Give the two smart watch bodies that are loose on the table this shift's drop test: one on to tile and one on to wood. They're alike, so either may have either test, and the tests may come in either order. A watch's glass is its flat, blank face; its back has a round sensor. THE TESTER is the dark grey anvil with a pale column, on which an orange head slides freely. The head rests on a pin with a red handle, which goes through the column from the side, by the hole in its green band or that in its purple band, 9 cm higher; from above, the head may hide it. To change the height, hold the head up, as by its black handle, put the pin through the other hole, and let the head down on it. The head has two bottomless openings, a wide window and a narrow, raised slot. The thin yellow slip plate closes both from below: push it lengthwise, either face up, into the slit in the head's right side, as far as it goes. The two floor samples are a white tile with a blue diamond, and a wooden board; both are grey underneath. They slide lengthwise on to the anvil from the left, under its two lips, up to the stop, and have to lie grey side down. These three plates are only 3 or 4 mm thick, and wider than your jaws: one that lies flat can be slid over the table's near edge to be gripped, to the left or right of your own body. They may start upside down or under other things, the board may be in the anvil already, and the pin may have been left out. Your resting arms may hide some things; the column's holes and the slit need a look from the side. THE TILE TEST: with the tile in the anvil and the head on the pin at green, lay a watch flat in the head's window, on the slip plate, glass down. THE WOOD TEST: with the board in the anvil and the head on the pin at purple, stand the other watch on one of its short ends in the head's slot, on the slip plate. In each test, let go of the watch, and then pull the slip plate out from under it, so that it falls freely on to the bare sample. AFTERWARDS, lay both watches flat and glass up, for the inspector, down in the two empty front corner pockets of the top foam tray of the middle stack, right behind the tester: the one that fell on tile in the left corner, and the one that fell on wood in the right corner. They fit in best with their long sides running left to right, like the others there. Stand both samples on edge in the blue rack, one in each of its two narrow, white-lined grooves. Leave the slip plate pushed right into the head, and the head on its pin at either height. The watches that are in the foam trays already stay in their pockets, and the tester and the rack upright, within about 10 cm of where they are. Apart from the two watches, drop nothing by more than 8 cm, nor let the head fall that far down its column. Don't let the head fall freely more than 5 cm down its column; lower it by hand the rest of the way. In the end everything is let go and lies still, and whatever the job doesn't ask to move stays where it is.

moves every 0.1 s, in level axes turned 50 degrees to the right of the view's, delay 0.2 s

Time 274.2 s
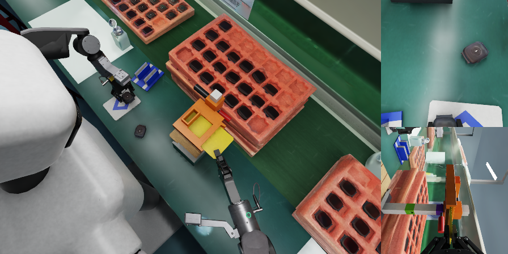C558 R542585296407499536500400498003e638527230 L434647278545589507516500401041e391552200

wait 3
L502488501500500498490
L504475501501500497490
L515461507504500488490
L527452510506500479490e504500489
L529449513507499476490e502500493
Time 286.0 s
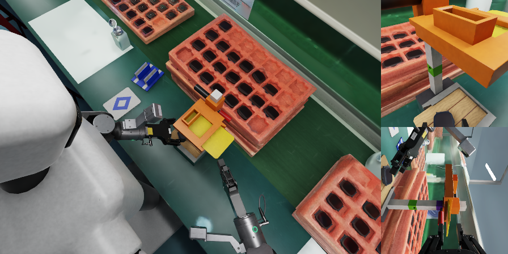C558 R550585293406499535500400498021e637520232 L506622294540553575588501452059e430587181

hold
L502510505
L504519509
L504521508499501500500
L504517506
L501508504500500500460
L500503501500500500460
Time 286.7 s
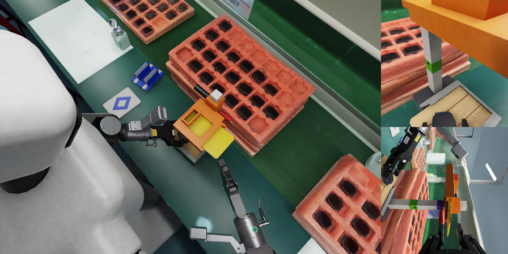C558 R550585293406499535500400498021e637520232 L508629297541553574587501451059e432589183

L500500500500500500460
L500500500500500500460
L500500500500500500460
L500500500500500500460
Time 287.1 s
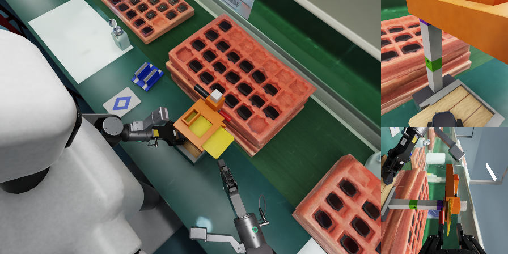C558 R550585293406499535500400498021e637520232 L508630297541553574587501452042e432589184

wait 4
L494491502500502498490
L489482505501503497490
L484472521504508490490
L486468533505515482490
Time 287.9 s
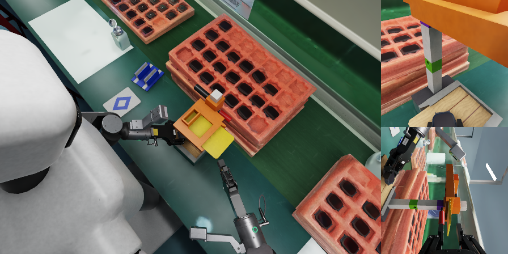C558 R550585293406500535500400498021e637520232 L506627298544552573586499449042e428589186

L477464545507517482490
L476465547507517481490
L480467548508517482490
L484471547507516484490
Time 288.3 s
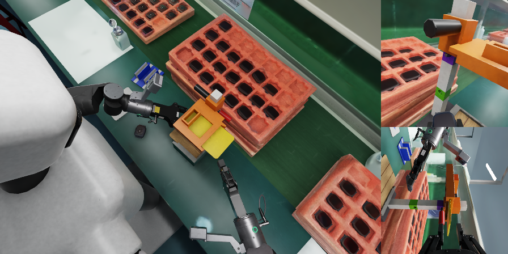C558 R550585293406500535500400498021e637520232 L503612311574529560566478429042e420589198

L494475544506516488490
L502478542506516492490
L515484537505517497490
L522488535505516501490
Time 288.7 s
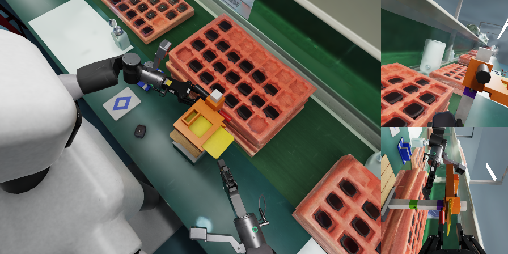C558 R550585293406500535500400498021e637520232 L501603326591509540541473413042e418592221

L533494530506516506490e520496565
L540498527506516510490
L550502523506516514490
L555507522507515518490
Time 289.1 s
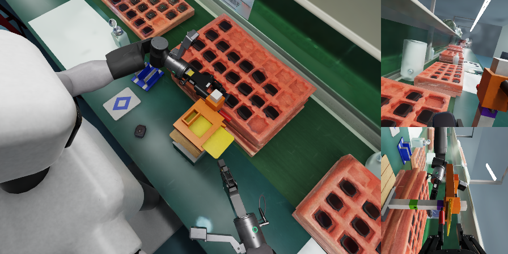C558 R550585293406500535500400498021e637520232 L513602337597515519521482404042e425590246

L558508520507515520490
L558508520507515520490
L549507517506513516490
L540508513505510513490
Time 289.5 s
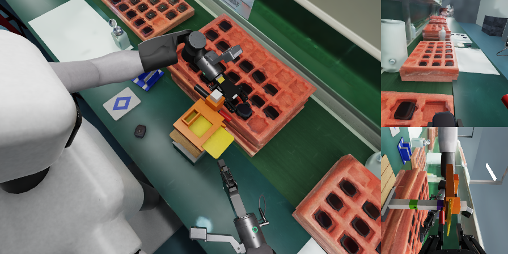C558 R550585293406500535500400498021e637520232 L535607345591540501504495400042e438582268

L521512508503505508490
L510512503501502503490e509487510
L501510501e500493505
L498506501
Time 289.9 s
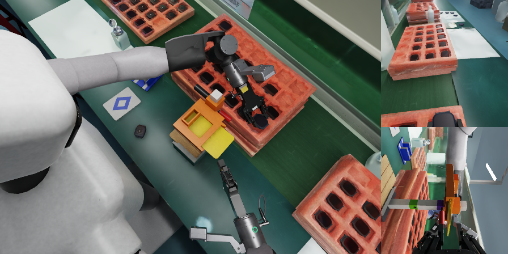C558 R550585293406500535500400498021e637520232 L546611349586550495495499400042e450573279

hold
hold
hold
hold
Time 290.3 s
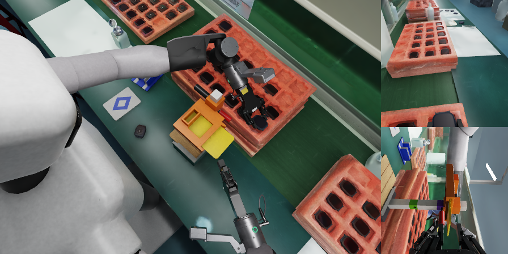C558 R550585293406500535500400498021e637520232 L546612349586551495495499400042e450572280

L499500500
L498500499500501499490
L498504499
L499510499
L501508499500500500516
L501504498500500501516e497497502
L500501499500500500514e496496502
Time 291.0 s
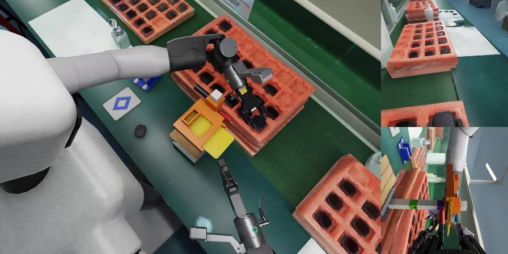C558 R550585293406500535500400498021e637520232 L545614349586551495494500400043e450572280

hold
hold
hold
hold
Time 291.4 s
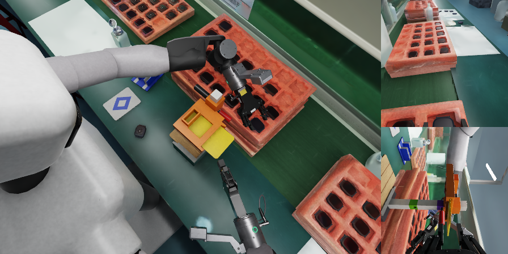C558 R550585293406500535500400498021e637520232 L545615348586551495494500400056e449571280

hold
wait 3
R504504510494500501511 L493489500
R508509521489499501511 L486478501
R514513537483499502507 L470466498503497502478
